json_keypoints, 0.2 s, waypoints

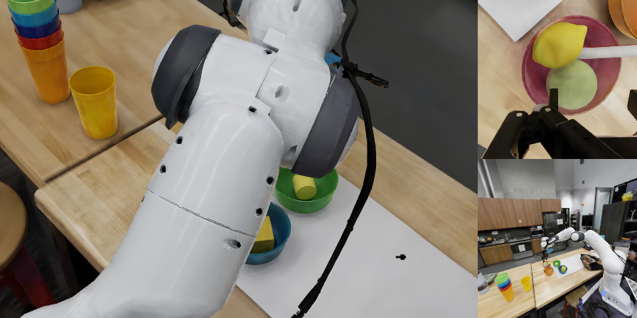R 676 285 96, -13 16 -98, -57 79 21, 72. Camera -161 -266 965, 56 42 -71, 60 -80 0
{"arm": {"points": [692.3, 265.0, 212.9, 702.2, 248.3, 85.9, 650.1, 321.2, 105.4]}}

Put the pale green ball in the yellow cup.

{"arm": {"points": [694.7, 262.7, 186.6, 706.1, 246.2, 59.9, 655.6, 319.5, 78.4]}}
